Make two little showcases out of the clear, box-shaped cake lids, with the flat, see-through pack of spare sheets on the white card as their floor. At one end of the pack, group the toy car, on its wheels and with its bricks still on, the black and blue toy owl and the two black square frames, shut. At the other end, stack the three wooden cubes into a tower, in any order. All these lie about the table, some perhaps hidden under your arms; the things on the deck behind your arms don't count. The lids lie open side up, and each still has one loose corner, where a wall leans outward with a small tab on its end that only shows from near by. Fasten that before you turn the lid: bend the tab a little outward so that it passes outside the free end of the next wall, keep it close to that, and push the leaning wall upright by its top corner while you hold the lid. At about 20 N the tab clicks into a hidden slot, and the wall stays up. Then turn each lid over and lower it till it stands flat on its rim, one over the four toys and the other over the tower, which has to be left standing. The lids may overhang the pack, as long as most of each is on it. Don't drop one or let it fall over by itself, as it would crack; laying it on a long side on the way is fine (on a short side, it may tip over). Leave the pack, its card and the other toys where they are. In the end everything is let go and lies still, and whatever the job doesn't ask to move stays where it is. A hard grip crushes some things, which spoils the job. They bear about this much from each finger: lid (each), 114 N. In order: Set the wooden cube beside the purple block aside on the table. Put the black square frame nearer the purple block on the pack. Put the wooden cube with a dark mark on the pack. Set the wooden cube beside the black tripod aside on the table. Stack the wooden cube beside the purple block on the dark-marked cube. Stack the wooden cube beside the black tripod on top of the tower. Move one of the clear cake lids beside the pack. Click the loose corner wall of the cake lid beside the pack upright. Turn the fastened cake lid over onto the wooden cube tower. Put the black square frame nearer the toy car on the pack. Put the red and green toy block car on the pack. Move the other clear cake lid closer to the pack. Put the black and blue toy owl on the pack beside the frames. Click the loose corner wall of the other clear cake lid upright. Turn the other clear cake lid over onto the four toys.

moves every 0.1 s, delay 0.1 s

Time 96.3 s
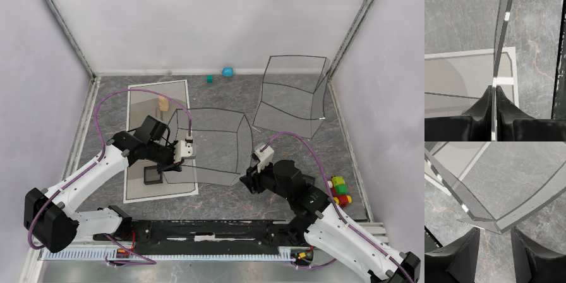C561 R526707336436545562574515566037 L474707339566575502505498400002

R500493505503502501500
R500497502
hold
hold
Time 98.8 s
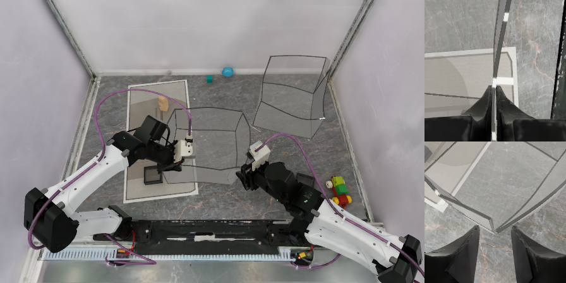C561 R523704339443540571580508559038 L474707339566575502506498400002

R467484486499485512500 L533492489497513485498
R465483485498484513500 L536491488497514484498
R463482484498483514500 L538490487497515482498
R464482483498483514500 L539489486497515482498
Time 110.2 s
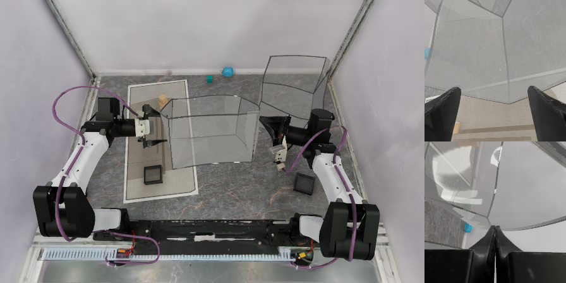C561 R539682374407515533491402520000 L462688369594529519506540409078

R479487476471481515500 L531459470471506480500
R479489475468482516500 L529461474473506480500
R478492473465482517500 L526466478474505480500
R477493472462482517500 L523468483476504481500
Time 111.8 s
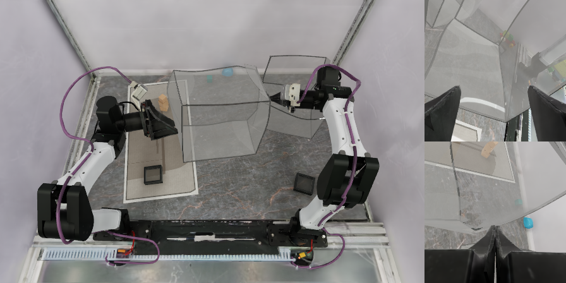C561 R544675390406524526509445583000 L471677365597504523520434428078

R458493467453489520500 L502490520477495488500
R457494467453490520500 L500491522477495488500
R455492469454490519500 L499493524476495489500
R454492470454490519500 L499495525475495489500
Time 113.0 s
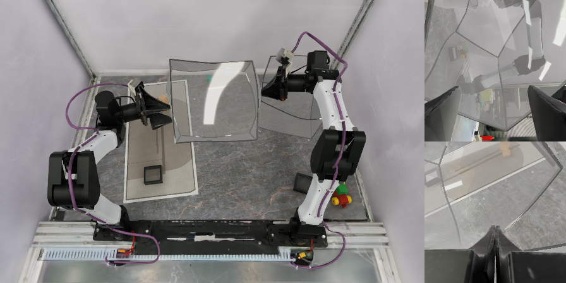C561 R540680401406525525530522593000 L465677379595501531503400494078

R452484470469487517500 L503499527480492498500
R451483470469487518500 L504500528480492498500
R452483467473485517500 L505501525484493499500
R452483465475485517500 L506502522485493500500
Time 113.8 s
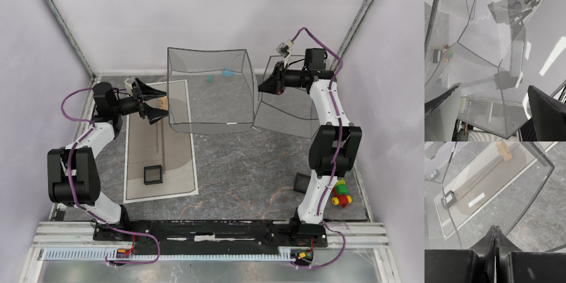C561 R538681407407523530537549579000 L462675387592507539499402520078

R451487461480481515500 L510507513488497501500
R452487458483480514500 L512508509491499501500
R452485457486479513500 L513507505494501501500
R452484456488479513500 L514505503495502501500
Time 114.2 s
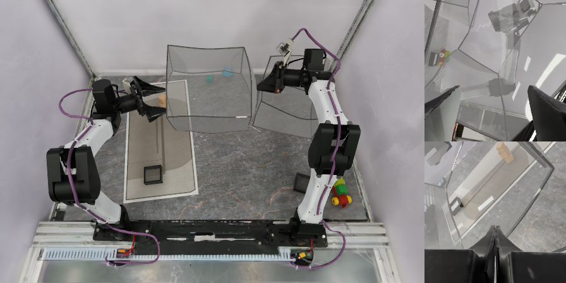C561 R538681409407522531538557573000 L461676391590510543498404527078

R452484456489478513500 L515505502496503500500
R453484456489478513500 L515505502496503500500
R453484456490478513500 L516505501496504500500
R453484456490478513500 L516505501497504501500
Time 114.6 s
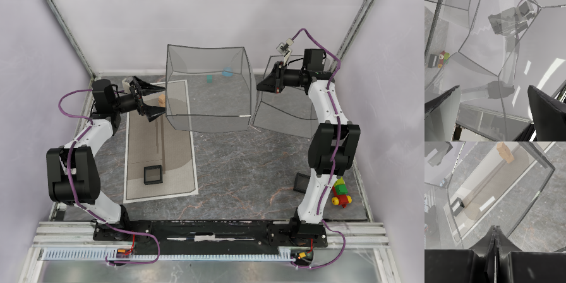C561 R538681409407522531538558572000 L460676391589511545497404529078

R453484456490478512500 L516504500497504501500
R453484456490478512500 L516504500497504501500
R453484456490478512500 L516504499497505500500
R453483457491478513500 L516503499498505500500
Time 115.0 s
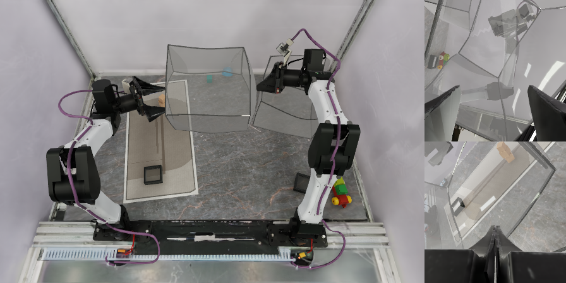C561 R538682409407522530538558572000 L460676392588512545497405530078

R453482457491478513500 L517503499498505500500
R453483457491478513500 L517503499499505500500
R447485466493481511500 L505502508496503501500
R441488474494483510500 L493502518494502501500
R438491479495485508500 L487502523493501501500
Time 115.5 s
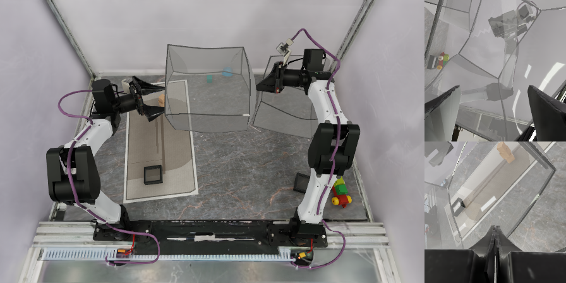C561 R537681409407522531537558572000 L459676393588512546497405531078

R431494482496485507500 L483503524492502501500
R427497486496486506500 L485502520491504501500
R426500489497487506500 L487500518492506501500
R425500493498489505500 L487499516492507500500
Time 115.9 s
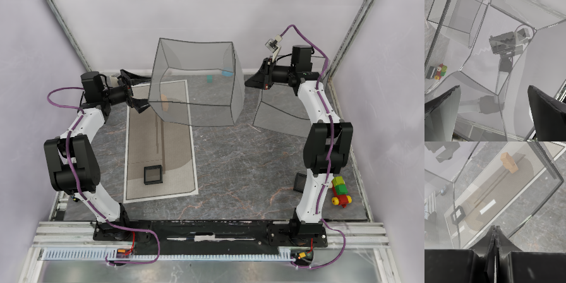C561 R527680413407520530536557574000 L447678404583518553496408538078

R425498495499490504500 L488497514492507499500
R424496497500491504500 L489495514492507498500
R434496492500491503500 L499494506493509497500
R435498492501492503500 L500495506493508497500
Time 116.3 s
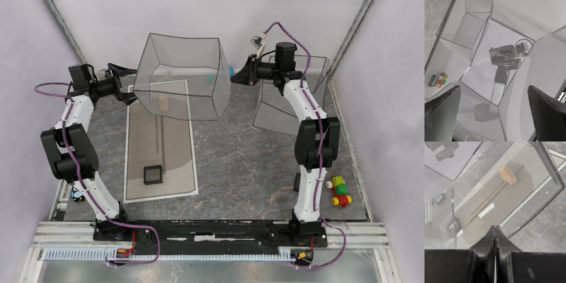C561 R515681419407519532537556574000 L435679414579525557497410543078

R434499494502492502500 L499496508492508497500
R428498498503493502500 L493495513492506497500
R433498493503492503500 L498495509493506497500
R432501492502493502500 L498499507494505497500
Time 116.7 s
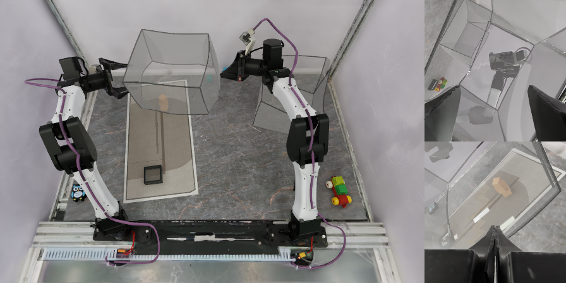C561 R506682425408518536540554574000 L425679421576529559497412548078

R432502494503494502500 L498499507496505497500
R428501499505495502500 L494497511498504497500
R425506499505496501500 L490503512499501499500
R425510497506498501500 L490509512499500499500
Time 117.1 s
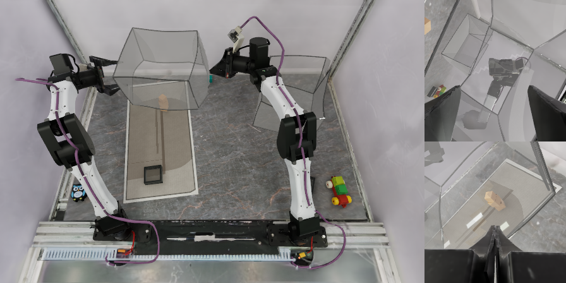C561 R496684432410518541544550575000 L415681426571533562496414551078

R427512496506498501500 L493510512499499500500
R437521491506498501500 L502519510500500500500
R445527487507497501500 L510526507501500501500
R453521480506495502500 L519522503
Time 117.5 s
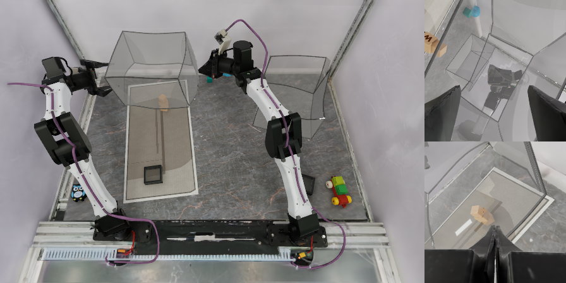C561 R486692439415519548551545573000 L405688430563538568494415552078

R457524477506493502500 L524526500501504498500
R459522476507491504500 L525522500504505499500
R459525475507489504500 L526524499505506499500
R460526474507488505500 L527524498505506499500
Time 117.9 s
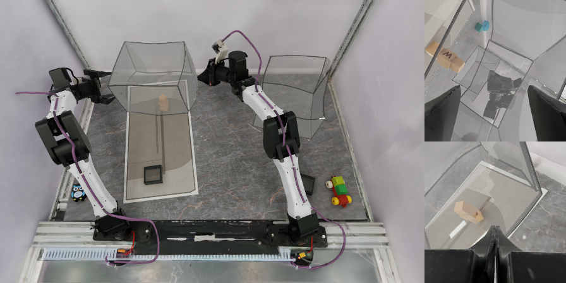C561 R485704440418522552556545570000 L404702430558541570492417555078

R460522475507488505500 L527519500506507500500
R460520474507488505500 L528519501506507500500
R460519473506488505500 L528520501505507499500
R461519473506488504500 L529522501504507499500
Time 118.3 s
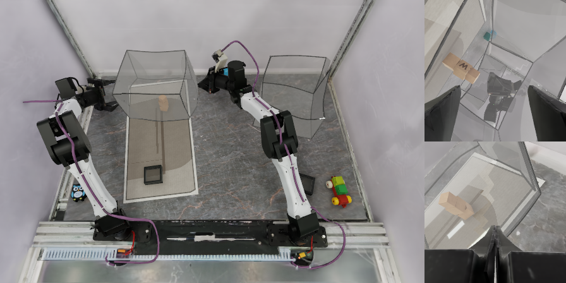C561 R484715441417520553556544571000 L404712429554541573493416553078

R462514472505488504500 L530518501503508498500
R463512472504488504500 L530518501502508497500
R463509472504488504500 L531516501502508497500
R463509472504488504500 L532516500501508497500
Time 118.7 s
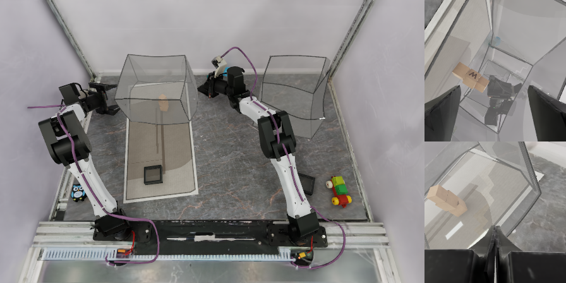C561 R484720441417519553555543571000 L403717429552542575493415552078

R464507471504488503500 L532513500501509496500
R464506471503488503500 L533512500501510496500
R464505471503488503500 L533511499500510496500
R464507470502488503500 L533513498500510496500
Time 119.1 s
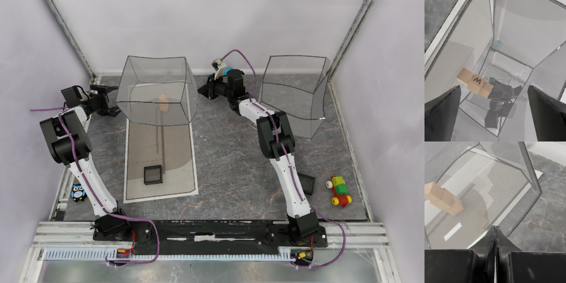C561 R484723441417518553555542572000 L403720430550541576494414550078

R465509470502488503500 L533515497499509496500
R465510470501488502500 L534518497498509496500
R465510469501488502500 L534518497498509496500
R465509469500488502500 L534517497497509495500
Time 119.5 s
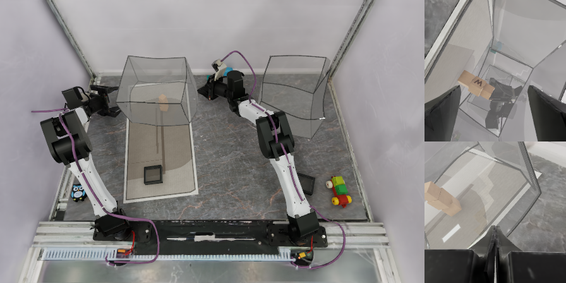C561 R484724441417517554555541572000 L403720430550540577495413548078

R465508468500488502500 L534516496496509495500
R465507468500488502500 L534515496496509495500
R465507468500488502500 L534515496495510495500
R465507468499488502500 L534515496495510494500
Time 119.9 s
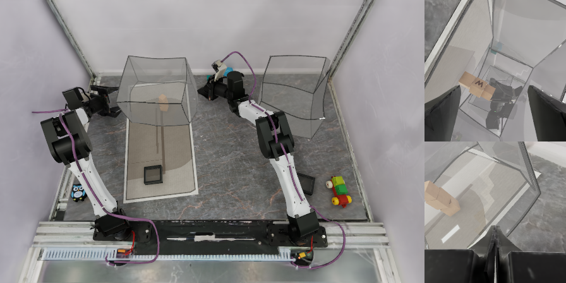C561 R484724442417516554555541573000 L403721430549539578495412547078

R465507468499488502500 L533515496495509494500
R465506468499488502500 L534515496495509494500
R465507468499488502500 L534515496495510494500
R476506478499492500500 L523511497495506496500
R487505489498497499500 L513508498495503498500
R495501497499501499500 L506505498495502498500
R503497505500504499500 L501501497496502499500
R510496508500508498500 L491497497497500499500
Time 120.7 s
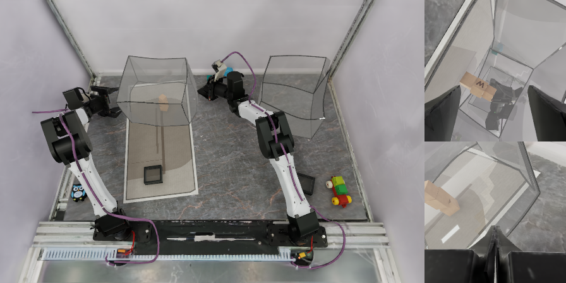C561 R484725442418517554556541572000 L403722430549541577494413550078

R516496510499512498500 L480493498499497500500
R521491499498515495500 L477483498500490502500
R523485486496517493500 L473474497501484504500
R522480473495519490500 L477479498499478504500
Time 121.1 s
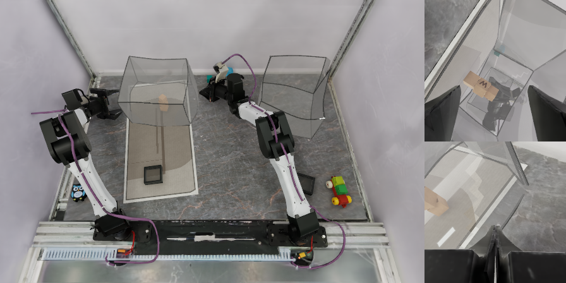C561 R487729442424523561564541565000 L401724428546544577492416554078

R518472468497521488500 L482482501499475504500
R509473475499516491500 L486483506501480504500
R507489471496516489500 L487492507499479503500
R513505469493517487500 L490497507498478503500
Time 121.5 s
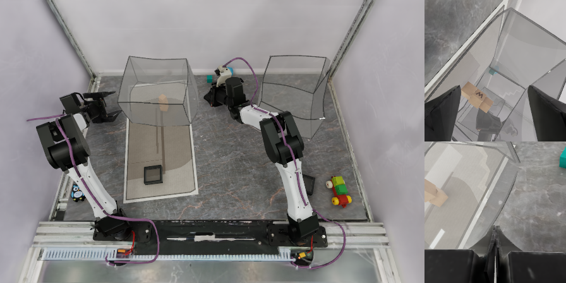C561 R490723433436532570576537553000 L396724426528550582483419556078

R517515472492516488500 L494494505499482503500
R521512469491517488500 L493491502499481505500
R520504467493518488500 L489489501499480506500
R518500470494515490500 L489487500499482506500
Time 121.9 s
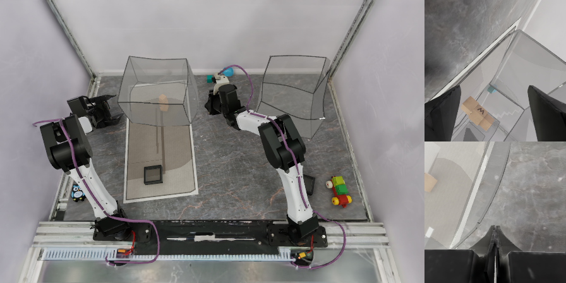C561 R493729424450545574586532539000 L395729425513558581475423559078

R518498465494515489500 L490488495498482506500
R521499464493515489500 L490489489496482507500
R523504464492514489500 L491491486495484507500
R528503461492513490500 L491489479493485508500
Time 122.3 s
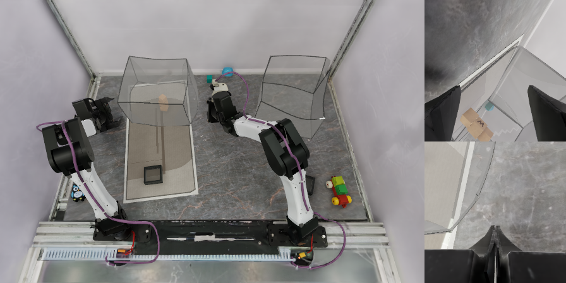C561 R495730413463555575593525528000 L394730421497563578470426559078

R529502459492512490500 L491488473491486509500
R531502457492511491500 L492491467489486508500
R533498460493509492500 L492487462489488509500
R536497463493507493500 L492484459489490509500
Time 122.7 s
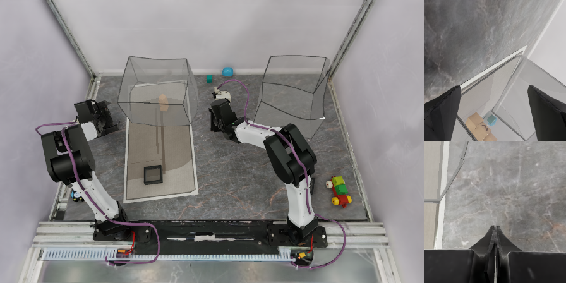C561 R501731402474563573596519518000 L392728413483569571468428562078

R539497463493506494500 L492484454487491510500
R531498471494504495500 L493487465490493508500
R534498472495504496500 L493488464489495508500
R539499474495504496500 L493490460488496508500
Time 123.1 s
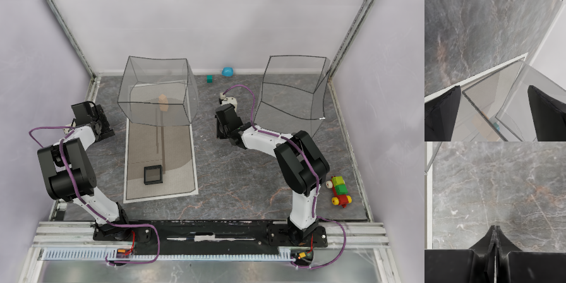C561 R507730393478568570597517515000 L390722402472572564468431564078

R547501469493504496500 L493490452486497509500
R539499475494503497500 L494488460488498509500
R536497475495502498500 L492487460488498509500
R537499472494501498500 L489490456487498509500
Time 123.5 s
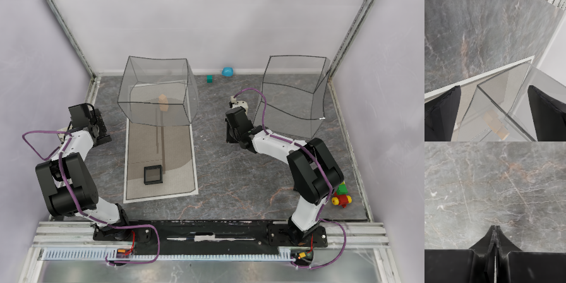C561 R517728386481571568598516510000 L389718392466575557471434569078

R543502466493501497500 L488489450485497509500
R537502472494501497500 L489490457487498508500
R536501472494501496500 L490490457487498509500
R537503470494501496500 L490491455485499509500
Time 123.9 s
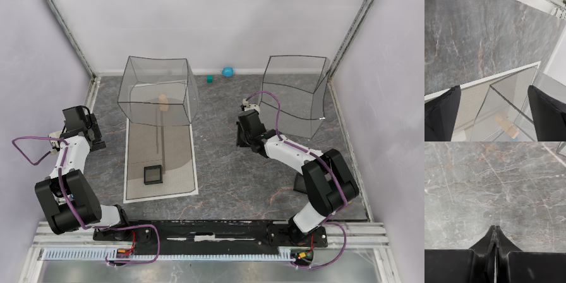C561 R527726380483573566598517507000 L387713381460576550474438574078

R545506464492501495500 L488489449484498510500
R538505469493501496500 L489490457487499508500
R536504469494501496500 L489490456486499509500
R535506467493502495500 L489490455484499509500
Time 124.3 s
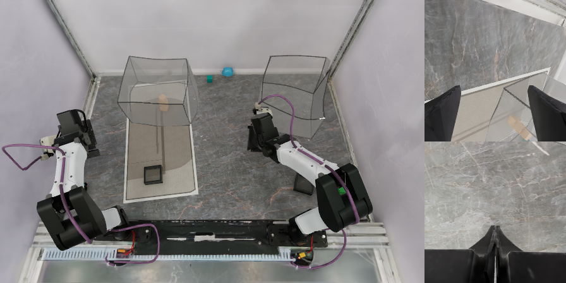C561 R537724374486575565599516503000 L385709369453577543478443579078

R542509461492503495500 L488488449483499510500
R535508467493502495500 L489488459486499509500
R535507466493503495500 L487486460486499509500
R535509464492503494500 L487487460485499510500
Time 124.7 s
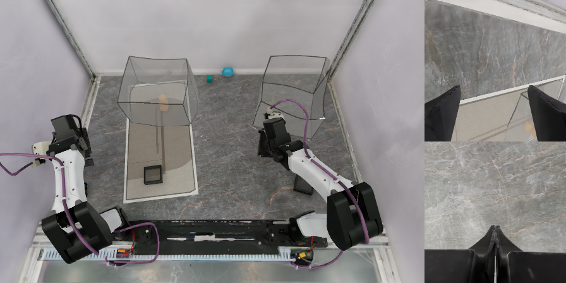C561 R546722367489577563599515499000 L383707359448578535481450585078

R541511458491504494500 L485485455484498511500
R534511465492503494500 L487483465488498510500
R533510464492503494500 L487487466487498510500
R533511463492504494500 L487492466485498510500
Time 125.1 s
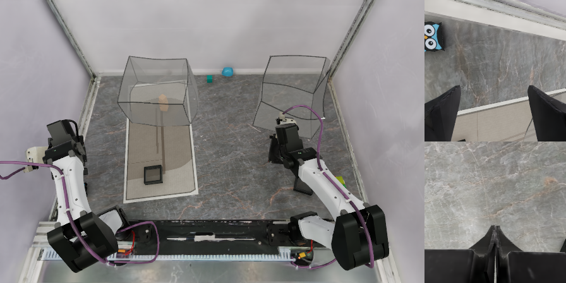C561 R555721360494578562599513494000 L381705349442577526484458589078

R538512459491505494500 L486494464484497510500
R541510457492507494500 L488501465483497510500
R540509456492507494500 L490509466482497508500
R537512457492506494500 L492517469481497507500
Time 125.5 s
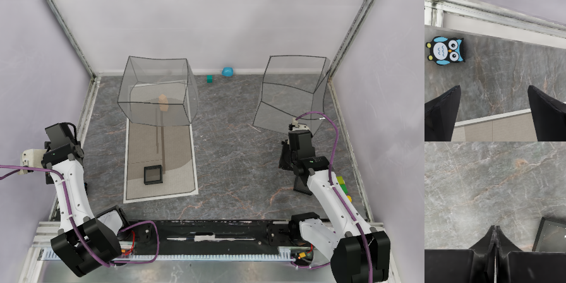C561 R565719352501578562598510486000 L378704342436575517486466593078

R537513457492506493500 L495525472479498505500
R534514460492506494500 L496527476479499505500
R530515463491505494500 L496527480480500504500
R521515470491503496500 L496520486483500504500
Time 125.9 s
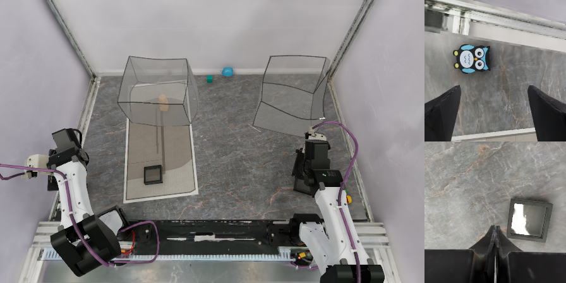C561 R576718343511578562597506475000 L378713335434575504485481597078

R514519475491501497500 L494514489488500505500
R510521478491500498500 L494511492490499505500
R509521480492501498500 L494511492491499504500
R508519483493501499500 L494509493492499504500
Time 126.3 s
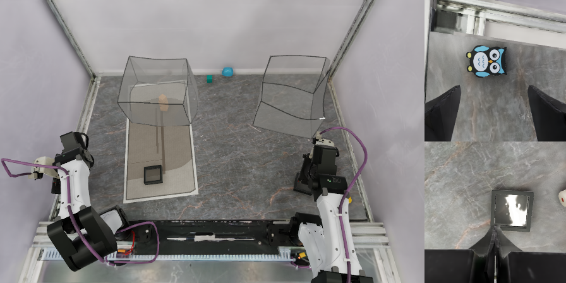C561 R582719338516579559596502471000 L378719332433574496486493599078

R506517485494500499500 L494507494493499504500
R506517486494500499500 L495506494494499504500
R505517486494500499500 L495506494493499503500
R505516486494500499500 L495507494493499503500
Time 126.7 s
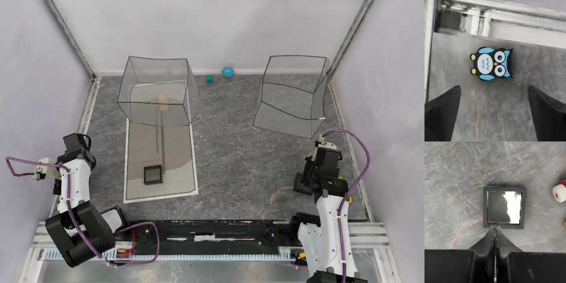C561 R584720337518580558595501469000 L378722331433574493485496599078

R503516487494500500500 L495505495494499503500
R502514488495500500500 L495502495495500503500
R500514489495499500500 L496499496496500503500
R500514489495499500500 L496498496496500503500
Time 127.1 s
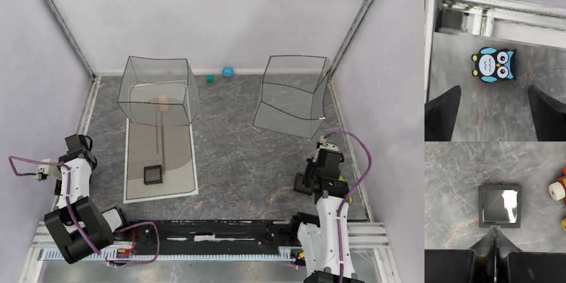C561 R585721336519580557595501468000 L377724330433574491485498599078

R499514490495499500500 L496498495496500503500
R499514490494499500500 L496498495496500503500
R500511491495500500500 L497498496496500502500
R500506494497500500500 L498499497497500502500
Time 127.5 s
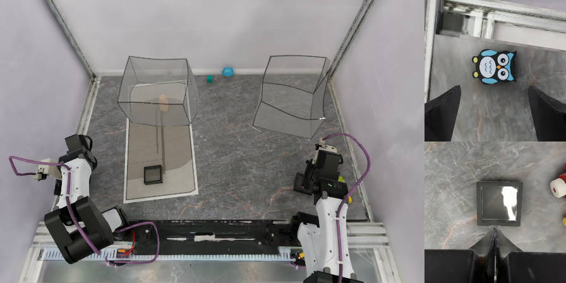C561 R584723335518581555595500468000 L377724330432572490485499599078

R500502497 L499500498
R501502498
R501500500
hold
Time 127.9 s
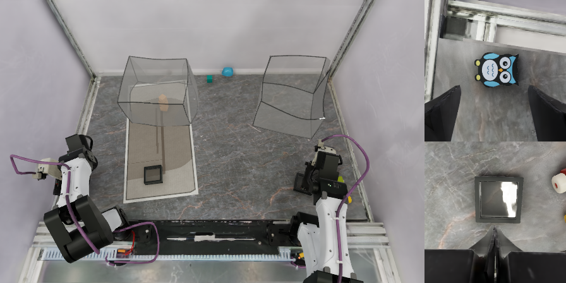C561 R584724333518582554595499469000 L376724329430571489485501599078

hold
hold
R501496507503500499540 L497513503501500500507
R502492513507499499540 L493525506501499500507
R505507515505500499540 L491527506501499500505
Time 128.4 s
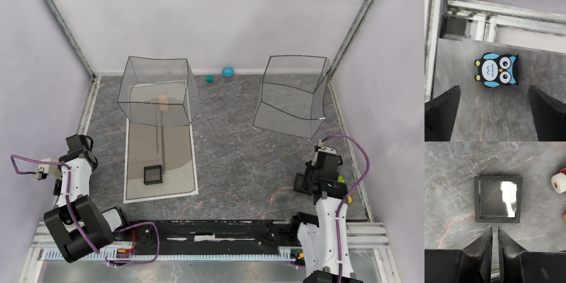C561 R585724333518582554595499469022 L376725329431571489485501599081

R506518516503500500540 L490519507503499501500
R506525512500501500540 L489507508506499502500
R504520513501500500528 L489505507506499502500
R504512515504500499507 L490508505504499501500
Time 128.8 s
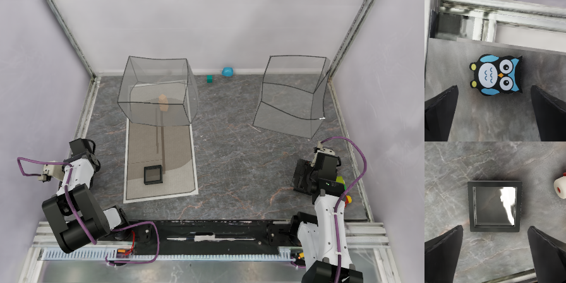C561 R586731334519584552595499467079 L375732330431571488485503599084

R504508517506499499500 L492512502503499500500
R504508516506500499500 L493514500
R503509514505500499500 L495511500503499499500
R502508512504499500500 L496508502503499499500
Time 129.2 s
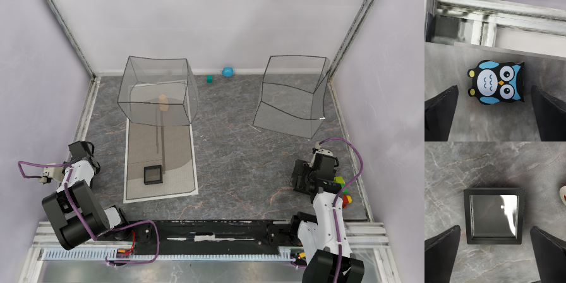C561 R587735336519583552594499467083 L373735329430570487485503599084

R501507510503499500500 L497506504503499499500
R501503509503499500500 L498505504503499499500
R501501509504500500500 L499504502503499498500
R500502508504500500500 L499502502503499499500
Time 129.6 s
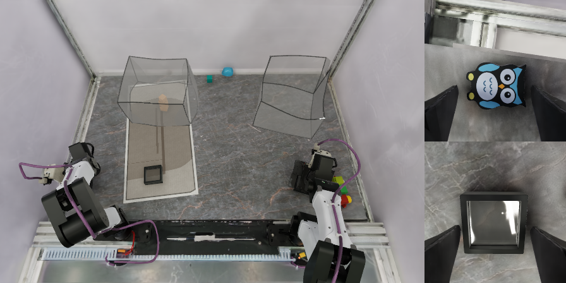C561 R587738337519583552595499467083 L373737329430570487485503599084

R500505505 L499502502503499499500
R499507503501500500500 L499502502503499498500
R500504504 L499502502503499498500
R500503504 L499501502503499498500
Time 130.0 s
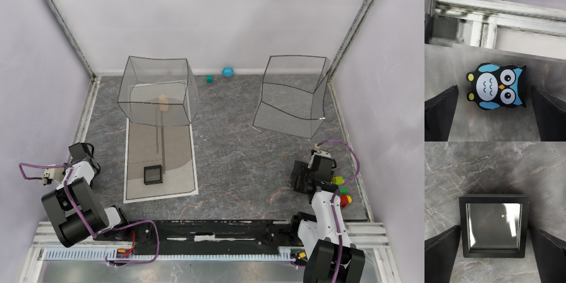C561 R587739338519583553595499467083 L372737329430570487484503599084

R499501504 L500501503
R499501503 L501501503
R499502503 L501500502
R499502503
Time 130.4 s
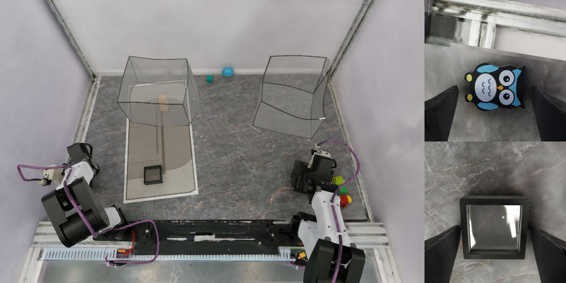C561 R587739338519583553595499467083 L372737329431572488484501599084

R499501503
R499501501
hold
hold
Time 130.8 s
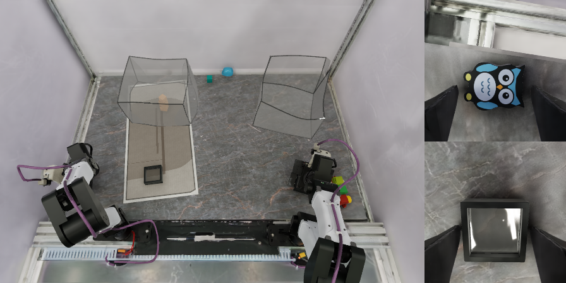C561 R587739339519582554595499468083 L373737330431572488484501599084

hold
R499501499500500501460
R499501499500500501460
R499501499500500500460
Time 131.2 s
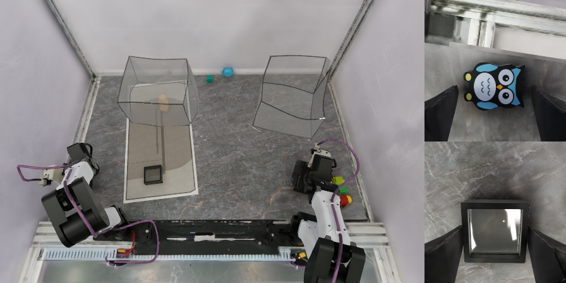C561 R587739339519582554595499468070 L373737330431572488484501599084

R499502498499500500460
R499502498499500500460
R499502498499500501460
R499502497
